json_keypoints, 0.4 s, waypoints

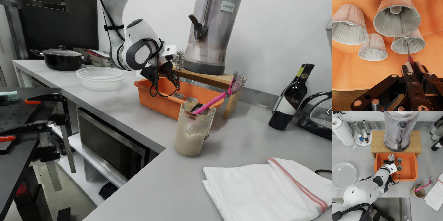R 705 121 104, 71 8 -70, -10 99 2, 9. Camera 318 -512 299, 43 80 -42, 90 -41 14
{"arm": {"points": [619.7, 110.9, 188.1, 705.9, 106.6, 103.6, 703.1, 135.0, 104.1]}}

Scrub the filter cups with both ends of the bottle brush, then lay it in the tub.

{"arm": {"points": [611.2, 109.8, 205.0, 697.1, 109.6, 120.6, 695.2, 129.5, 121.0]}}
